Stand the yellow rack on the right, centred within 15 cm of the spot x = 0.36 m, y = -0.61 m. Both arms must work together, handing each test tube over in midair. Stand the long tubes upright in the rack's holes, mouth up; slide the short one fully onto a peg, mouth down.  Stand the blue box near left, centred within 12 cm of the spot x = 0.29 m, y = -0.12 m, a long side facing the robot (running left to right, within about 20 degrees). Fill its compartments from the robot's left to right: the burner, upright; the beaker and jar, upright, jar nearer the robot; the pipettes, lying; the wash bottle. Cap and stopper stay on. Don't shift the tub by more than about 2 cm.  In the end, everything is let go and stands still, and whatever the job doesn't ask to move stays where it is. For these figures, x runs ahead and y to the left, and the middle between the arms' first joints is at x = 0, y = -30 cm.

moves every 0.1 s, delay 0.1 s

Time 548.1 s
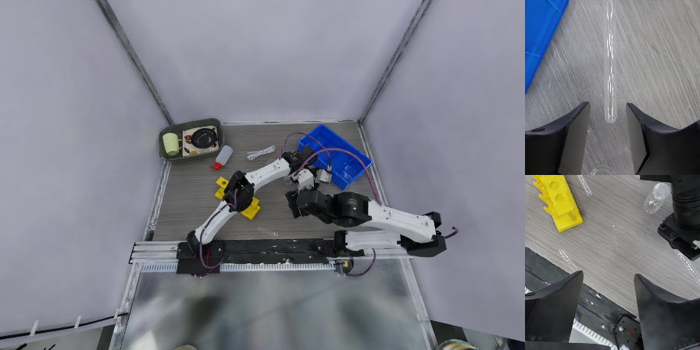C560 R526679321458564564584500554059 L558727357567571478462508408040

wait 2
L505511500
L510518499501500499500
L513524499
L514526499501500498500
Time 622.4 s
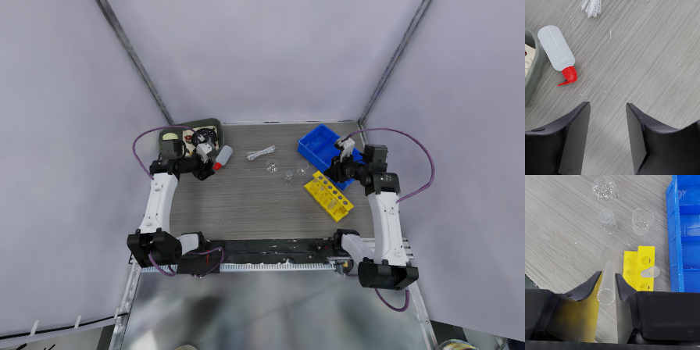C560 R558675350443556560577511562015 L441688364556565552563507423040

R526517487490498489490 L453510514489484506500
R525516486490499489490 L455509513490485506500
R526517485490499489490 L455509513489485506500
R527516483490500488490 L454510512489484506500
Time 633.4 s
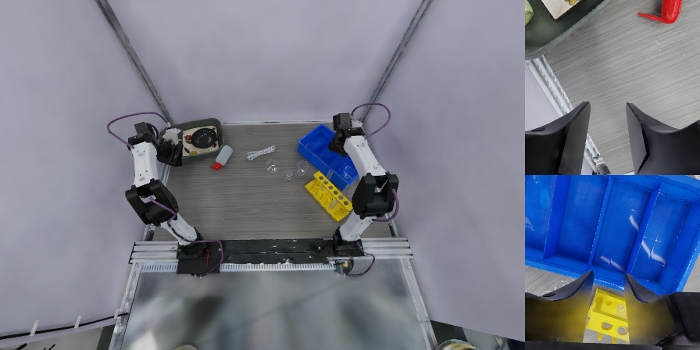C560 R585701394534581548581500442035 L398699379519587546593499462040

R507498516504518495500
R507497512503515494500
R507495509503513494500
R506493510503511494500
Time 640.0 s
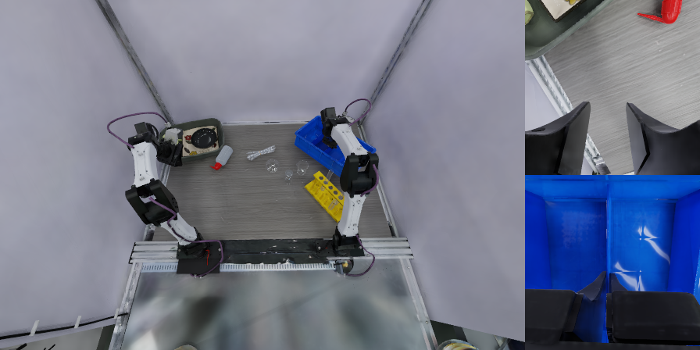C560 R584709411545580540571495430002 L398699379519587546593499462040

R455442512503479500499
R451456506503480501499
R451466503504482501499
R464473501504487501499
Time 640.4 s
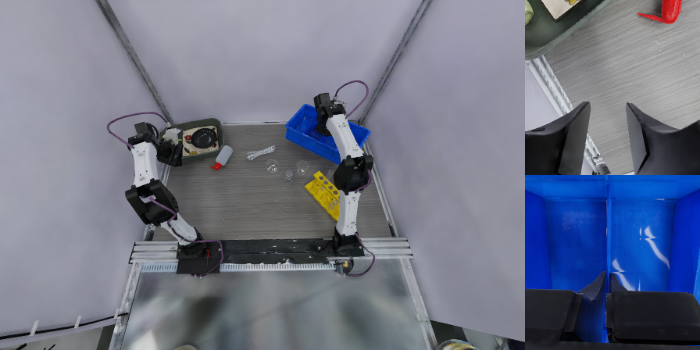C560 R571695415536579549583497444002 L398699379519587546593499462040

R463475503505489502499
R461474504507490502499
R454474504508489503499
R461474503509491503499
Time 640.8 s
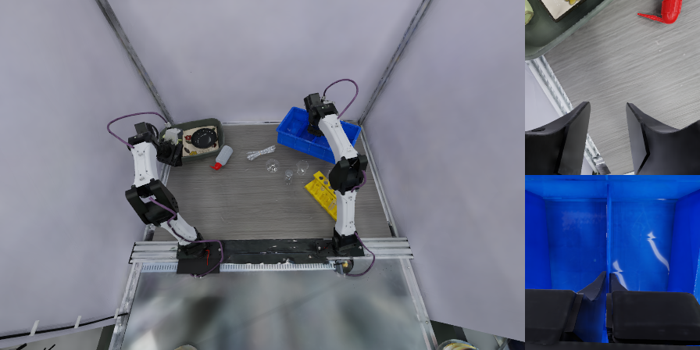C560 R560695414531580551589495454002 L398699379519587546593499462040

R458477502508491503499
R459479502508492503499
R454480501509491503499
R463480502509493503499
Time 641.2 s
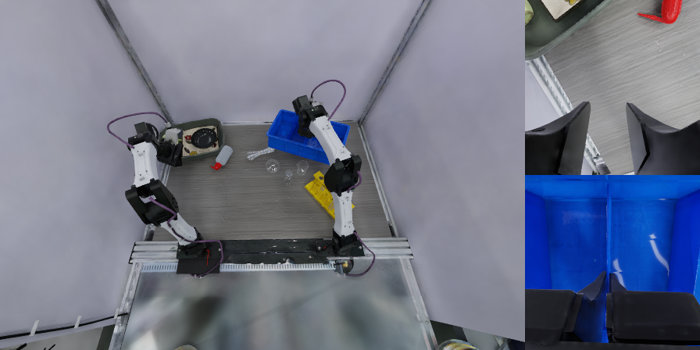C560 R548696413526581553593495463002 L398699379519587546593499462040

R460481501509493504499
R459483501509494504499
R455486500509494504499
R463486503509496504499
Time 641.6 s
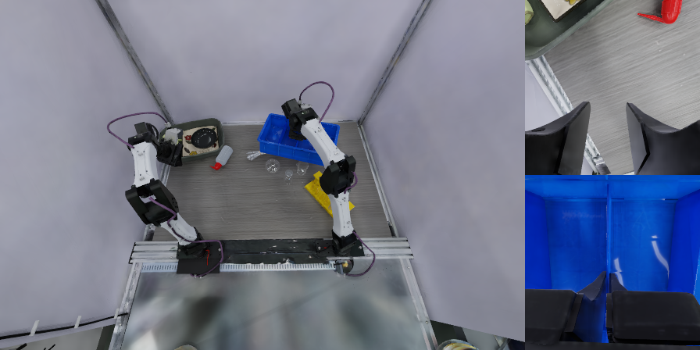C560 R537696410521581555596495471002 L398699379519587546593499462040

R460486500509496504499
R460485498509497505499
R457485496510497505499
R465483499510498505499
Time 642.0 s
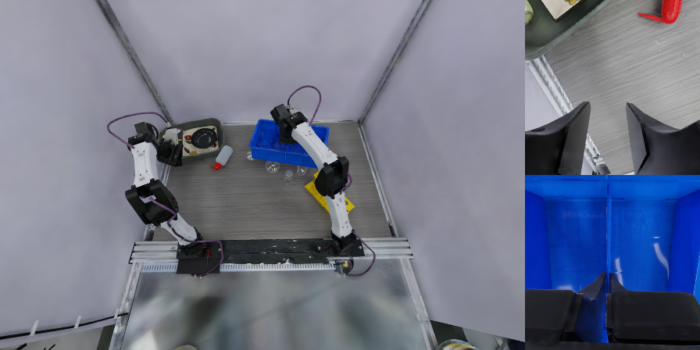C560 R526699406517582555597495478002 L398699379519587546593499462040

R463484496510498505499
R464485493509498504499
R461488489509498504499
R469488493508499503499
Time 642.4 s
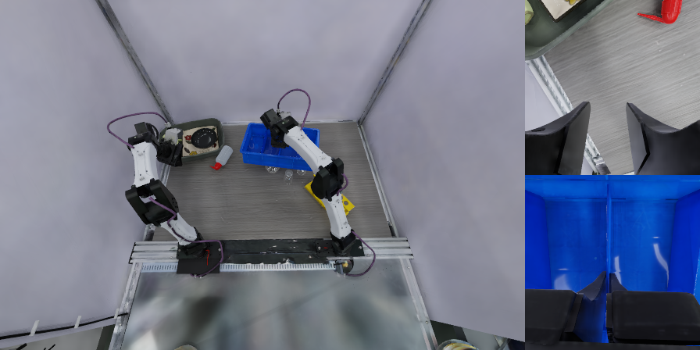C560 R515700401512581557599497484002 L398699379519587546593499462040

R467489489508499503499
R468487487508500503499
R466486483508500503499
R474486488508501503499
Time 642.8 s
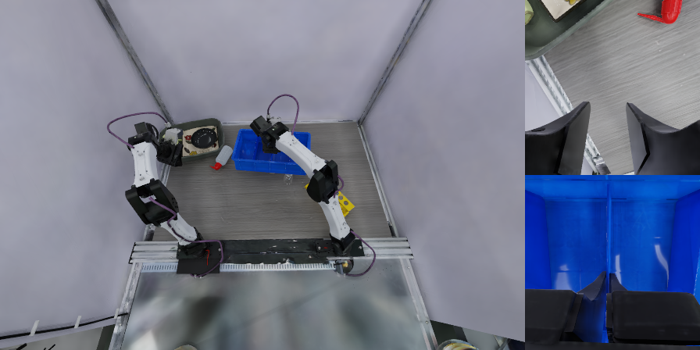C560 R505701395509581557599497489002 L398699379520587546593499462040

R473487484507500503499
R474488481506501502499
R472489477506501502499
R478487482506502501499
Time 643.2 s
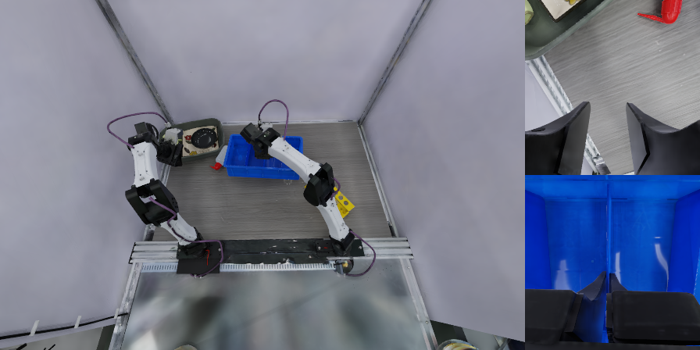C560 R496702388506581558600498493002 L398699379520587546593499462040

R476486479506501502499
R477483477506501502499
R476480475507502503499
R481477482508502503499
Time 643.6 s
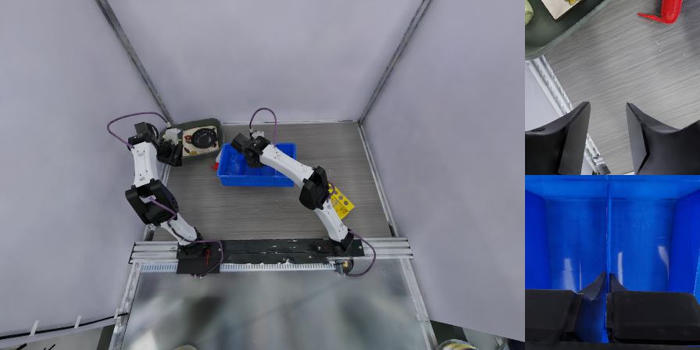C560 R488706379506582557600495496002 L398699379520587546593499462040

R478476480508502504499
R477476479508502504499
R475475476508502504499
R481476482508502504499
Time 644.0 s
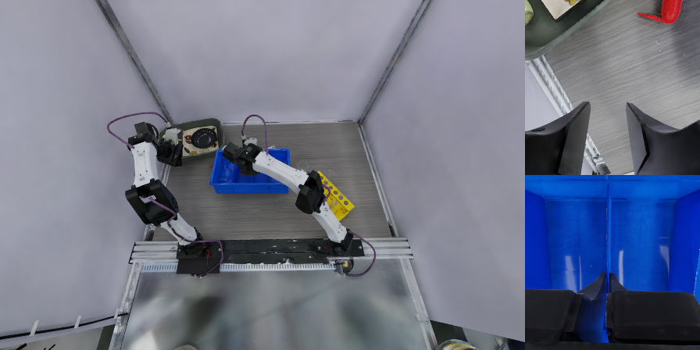C560 R481706370504582557600496499002 L398699379520587546593499462040

R478478480508502506499
R476479481509502507499
R470479481510502508499
R472479485510502508499
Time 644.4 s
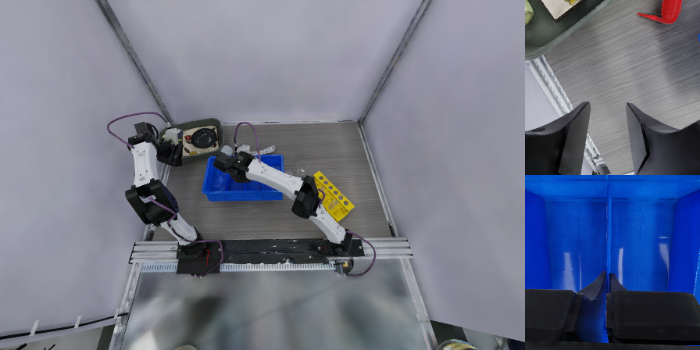C560 R474706362502581558600497501002 L398699379520587546593499462040

R473487483508501508499
R478496483507501507499
R482498488508502506499
R485509492507502505499
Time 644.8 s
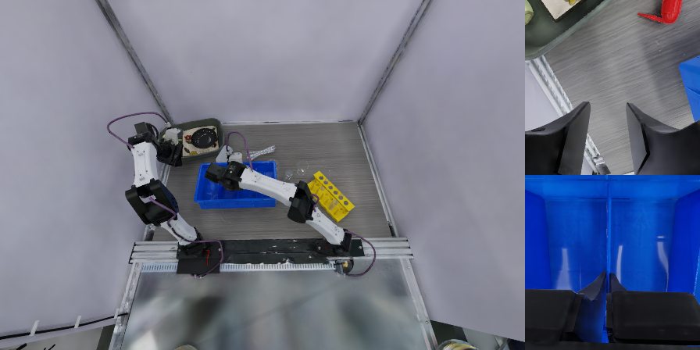C560 R466710354498581559600500504002 L398699379520587546593499462040

R486513494508502506499
R488505500508502507499
R490503503508502507499
R487495507509502510499
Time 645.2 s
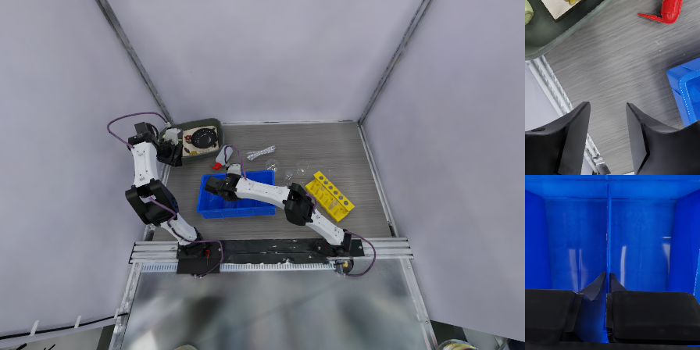C560 R465723349501582557600495505002 L398699379520587546593499462040

R486488508509503511499
R490489507509503509499
R491486507508502508499
R495490505508501506499
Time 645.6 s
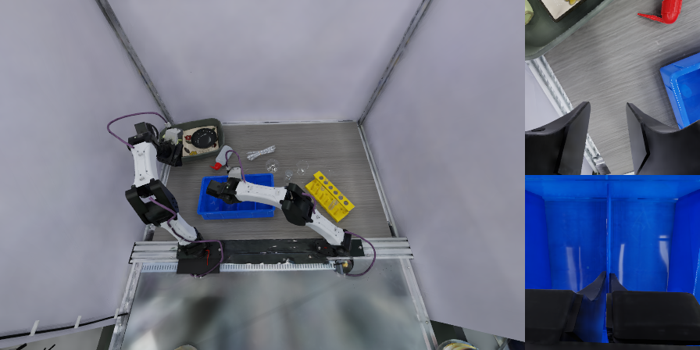C560 R464729350499581559600498504002 L398699379520587546593499462040

R498489504507501505499
R501488502505500502499
R503489500503500501499
R503492500503500500499
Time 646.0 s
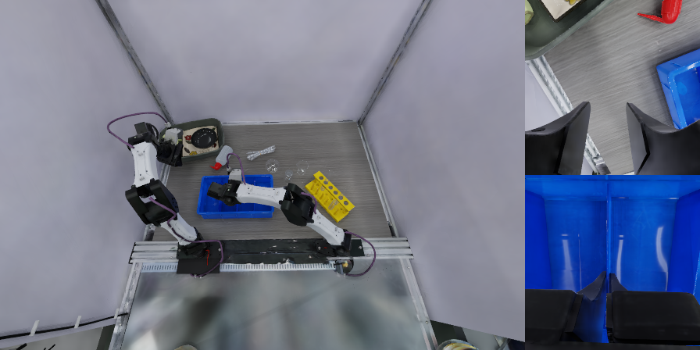C560 R463731350498579561600501503002 L398699379520587546593499462040

R504495500
R505498500
R505500500502501499499
R506501499
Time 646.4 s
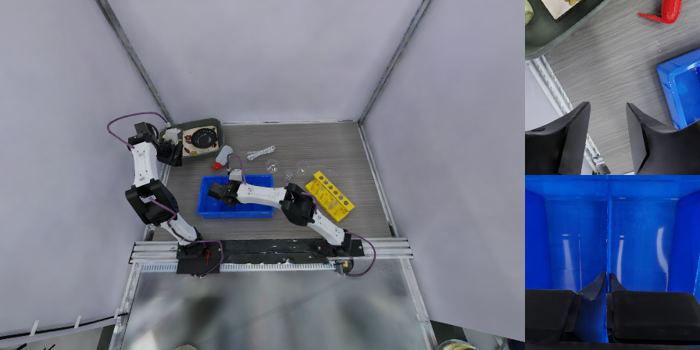C560 R463731350497578562600502504002 L398699379520587546593499462040

R505501499
R506501500
R506501500
R505501499
R506501500
R505501499
R505501499
R505501499
R505501500501501498532 L500500499500500500509
R505501500501501498532 L500500500500500500509
R505500500501501498527 L500500499500500500506
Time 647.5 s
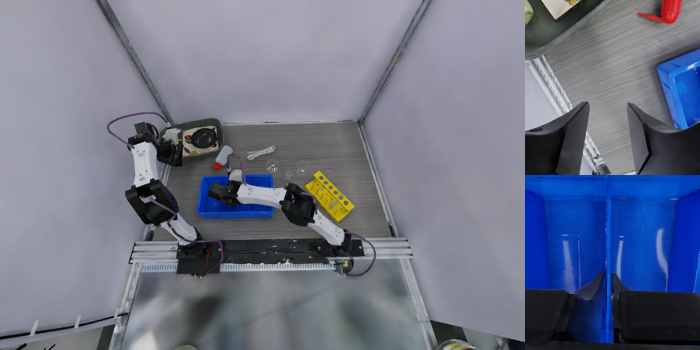C560 R463732350497578562600501503018 L398699379520587546593499462045

R501497500
R500496500
R500496500
R499497499
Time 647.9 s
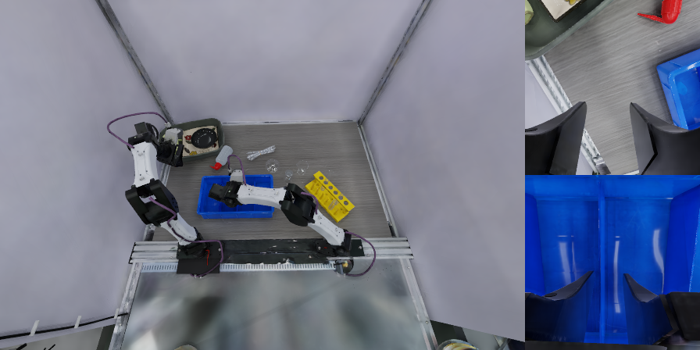C560 R465732350499578563600499502033 L398699379520587546593499462048

R503489497499499498500 L512501509503502499500
R509481495498499496500 L523503518506505499500
R504469498499498498500 L535506523506508498500
R496458502500497502500 L545510524506510496500
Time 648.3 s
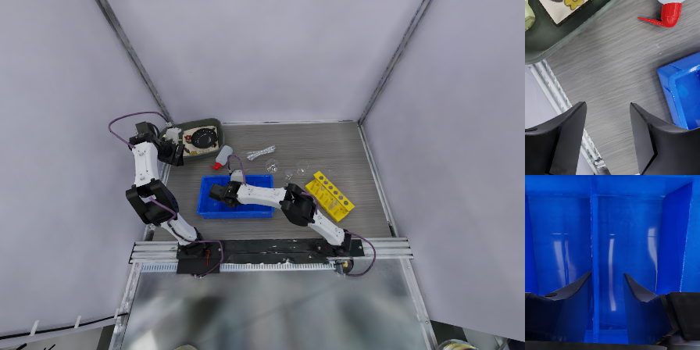C560 R466731350502578562600496502033 L400699381520586547592500460048

R491451505500496505500 L548510523505510496500
R492459505500496506500 L535509517504506496500
R506466506499495504500 L535510516504506496500
R519473507497494502500 L536512517504506496500
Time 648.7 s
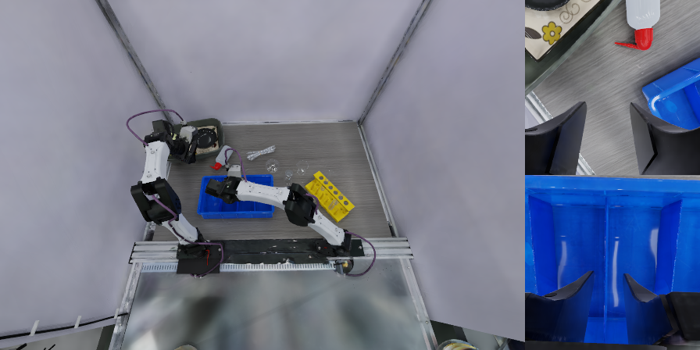C560 R464722351499577563600498504033 L412701387527583549587500451048

R527473509496493501500 L543515519503508496500
R519475510496494503500 L537512516502507496500
R518480512496494504500 L537514517502507496500
R520487509495493503500 L536517516502507495500
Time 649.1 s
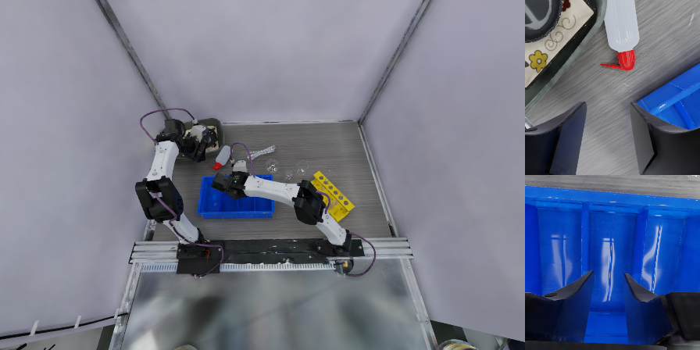C560 R472716353499578562600495507033 L423703391533581549583500444048

R527493507493491502500 L542519518502509495500
R519491506494493503500 L537517514501508496500
R518487508495492505500 L539517515501508496500
R517487508495492506500 L539516516502507496500
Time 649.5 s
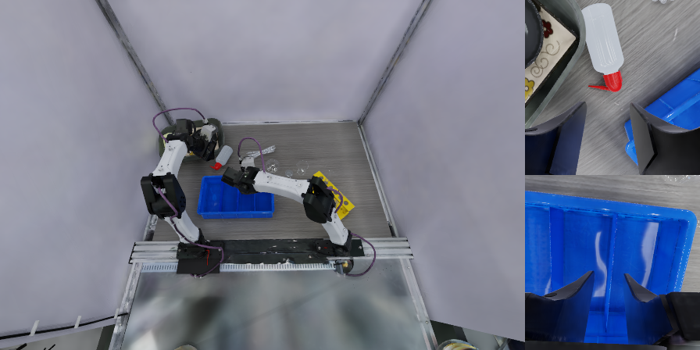C560 R482716355501581559599491511033 L433706395539579548578499437048

R524491507493490504500 L544517518502509496500
R517490507494492505500 L537515515501507496500
R515490509494491506500 L537514515501508496500
R515492508494489506500 L537511518503507496500
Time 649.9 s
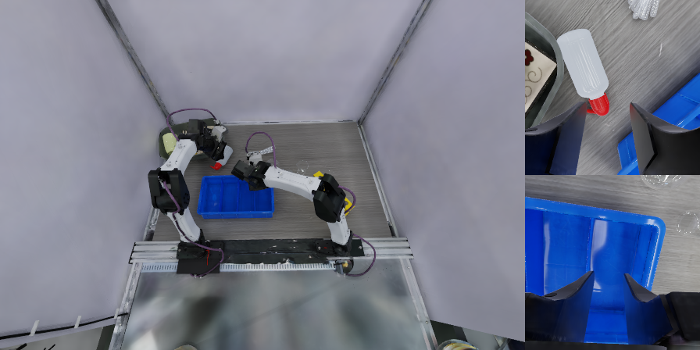C560 R491714358499584555598491515033 L444711398545578544572498431048

R520495508494487505500 L544509522505509495500
R514493507495489506500 L539505520505508496500
R514492509496487507500 L540504520505508495500
R515493510497485507500 L540503521505508496500
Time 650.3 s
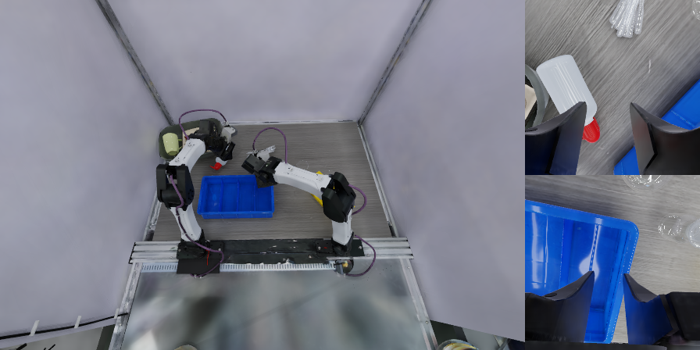C560 R499714360497586550597491521033 L454716401550576541566497425048

R521496511497483506500 L545505524505509495500
R515494511498486507500 L538504519504508496500
R513493513499484508500 L539507517503508496500
R512493513499482508500 L539507517503508496500
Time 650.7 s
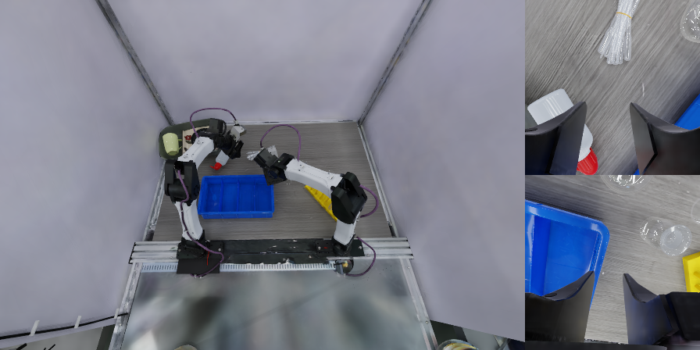C560 R508714363493588546595492529033 L465718406555574538560497420048

R519495514499480508500 L546507521505510495500
R512494512500484508500 L539506516504508496500
R512493513501485508500 L539507514503508496500
R509493512501486508500 L535505515503508496500
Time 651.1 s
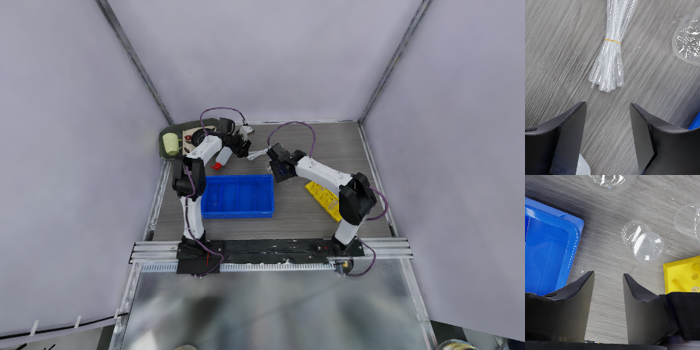C560 R517715366488590543592494539033 L475722410560572535553497415048

R510494512501486508500 L536503519504507496500
R511494513501488508500 L535506515504508497500
R508493512502490508500 L530507509503507497500
R502493509502491508500 L525504508503506497500
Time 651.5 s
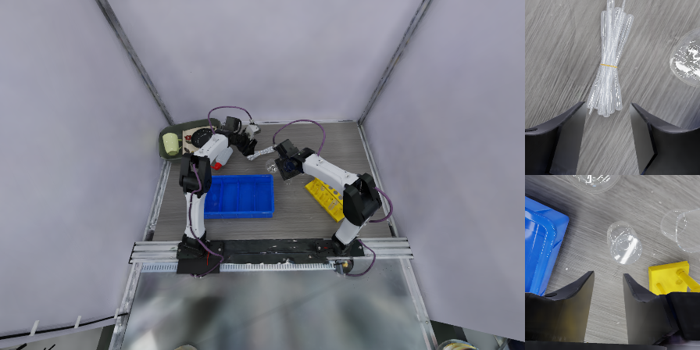C560 R524715368484590540589495545033 L483724414563570533548497413048

R499493508502492508500 L521501509503505497500
R498493507502493508500 L519500510504504498500
R499493508502494508500 L519500509503504498500
R499493508502494508500 L518502507503504498500
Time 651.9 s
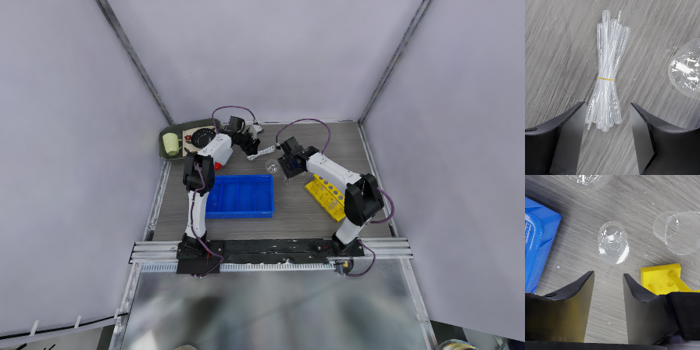C560 R527715370483590539588496548033 L487724415565569532546497411048

R499493508503495508500 L518503507503504498500
R498493507503495508500 L517503506502504499500
R496493506503495507500 L515502505502504499500
R493492505503495507500 L513500505502503499500
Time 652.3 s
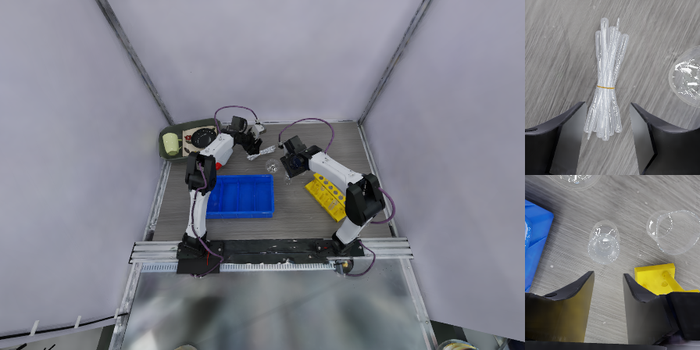C560 R529715371482590539587496548033 L490725417566568531545498411048

R491493505503495507500 L510501501501503499500
R491493505503495508500 L509502500
R491493505503496508500 L508502500
R491493505503496508500 L508502500
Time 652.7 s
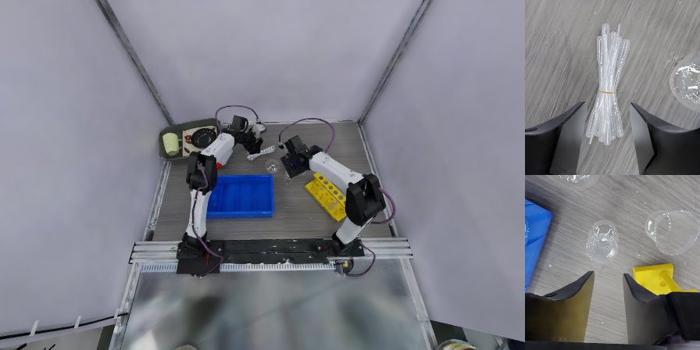C560 R529715371482590539587496549033 L491725418566568532544499410048

R492493504503497507500 L508502500
R493494503502497505500 L506501500
R495497501501498503500 L503500500
R498500500
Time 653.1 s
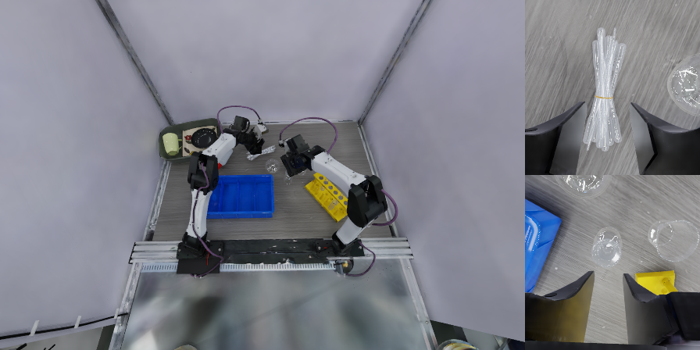C560 R528713372476588541586500552033 L493726417567567530542498409048

L499498502
R501502499 L499498502
R501502500 L499498502
R501501500 L499499501
